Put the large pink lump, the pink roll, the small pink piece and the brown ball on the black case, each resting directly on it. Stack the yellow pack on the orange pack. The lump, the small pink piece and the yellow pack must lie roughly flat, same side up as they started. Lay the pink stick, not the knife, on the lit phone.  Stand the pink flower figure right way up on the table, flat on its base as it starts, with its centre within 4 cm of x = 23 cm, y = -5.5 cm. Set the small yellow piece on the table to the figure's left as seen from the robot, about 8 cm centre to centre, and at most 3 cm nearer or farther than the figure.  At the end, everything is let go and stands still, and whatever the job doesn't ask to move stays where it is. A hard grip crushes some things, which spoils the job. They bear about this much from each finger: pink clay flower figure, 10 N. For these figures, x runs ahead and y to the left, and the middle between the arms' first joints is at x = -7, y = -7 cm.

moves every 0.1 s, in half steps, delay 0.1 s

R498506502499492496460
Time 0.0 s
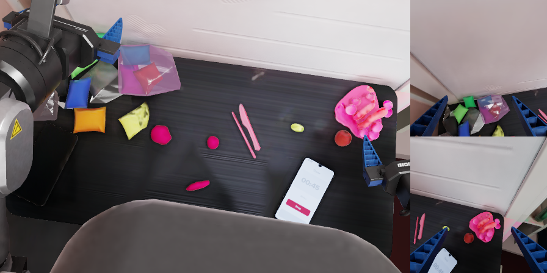C579 R581693289489558581599499514101e554652178 L455665331524560577595500470101e425659227

R497514505497484492460
R493526507493464485461e587482502
R489532510493448479480e612476516
R495538507492442473492
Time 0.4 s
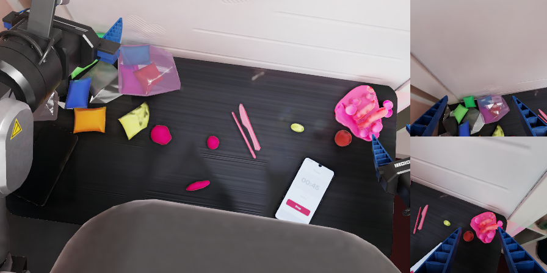C579 R579697290476562575592490538050e565650180 L455665331524560577595500470101e425659227

R492534511492440475500
R494530511490440475500
R496526513492442475500
R496526511492442475500
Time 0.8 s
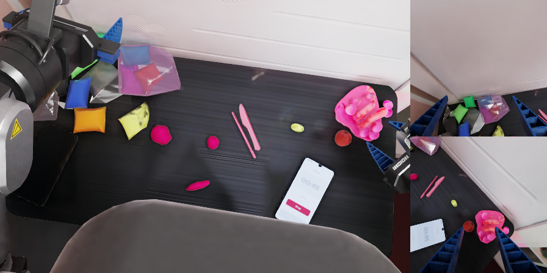C579 R577704291460572556564478573050e582646191 L455665331524560577595500470101e425659227

R494526511492442475500
R494524513492440473500
R494524513492440473500
R496524513492442475500
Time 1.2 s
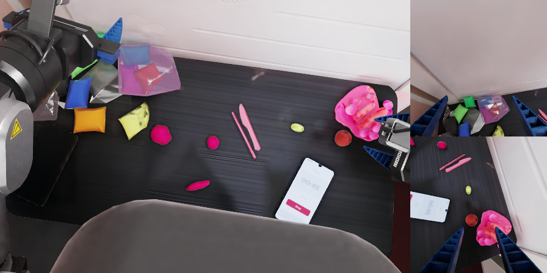C579 R576710293455583533522475594050e590641207 L455665331524560577595500470101e425659227

R496526511492442475500e526462587
R496528513492440473500e518460588
R500530510491440471500
R496530513492444475500
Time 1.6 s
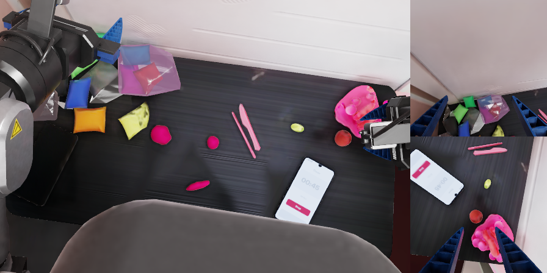C579 R575716294463592509476481595050e593636223 L455665331524560577595500470101e425659227

R492530515492446477500
R492524513495460483500e484478563
R492516511496474488500e491478544
R505508503497488492500
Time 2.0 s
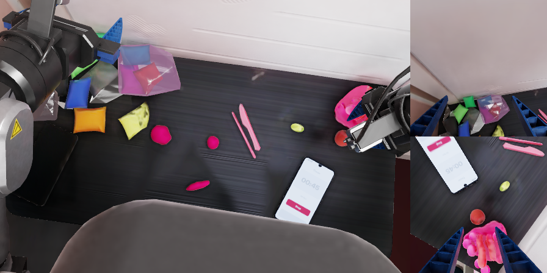C579 R574721296474596495448490585050e590633235 L455665331524560577595500470101e425659227

R503502504
hold
hold
hold
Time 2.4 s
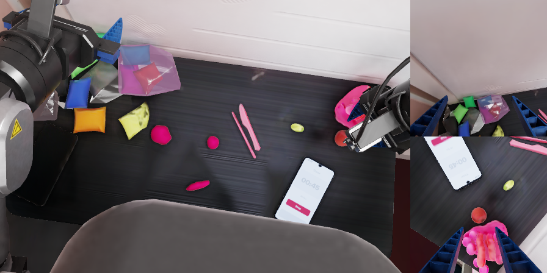C579 R574722296475597495447491584050e588632238 L455665331524560577595500470101e425659227

hold
R494518499
R490538500
R488548498
R488546498
R489538498
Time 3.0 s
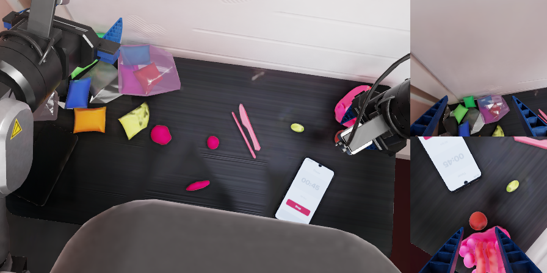C579 R572730296475597495446490584050e585634239 L455665331524560577595500470101e425659227

R491530497
R496522499
R496518501
R498512500
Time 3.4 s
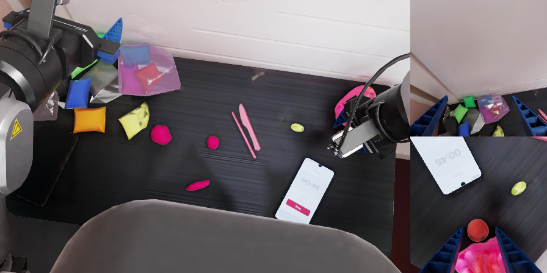C579 R571735296475597495446490584050e582635241 L455665331524560577595500470101e425659227

R498510500e499494506
R500506500
R502504498
R502504498
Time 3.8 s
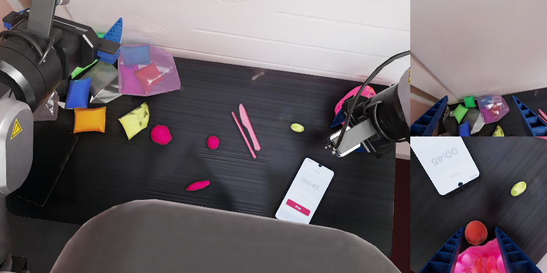C579 R570736296474597495446490584050e581635242 L455665331524560577595500470101e425659227

R502504498
R501504496
R501504496
R502504498
R502504498
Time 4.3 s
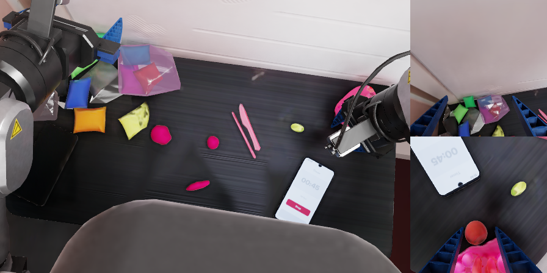C579 R570736296474597495447490584050e581635242 L455665331524560577595500470101e425659227

R501504496
R501504496
R501504496
R501504496
R501504496
R501504496500500500494
R501504496500500500494
R502504498500500500488
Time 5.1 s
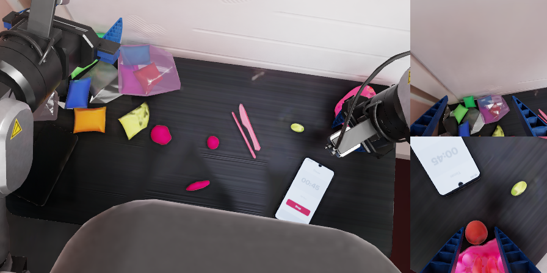C579 R570736296475597495447490584045e581635242 L455665331524560577595500470101e425659227

R500504498500500500488
R500504498500500500488
R502500498500500500488
R502498498500500500488
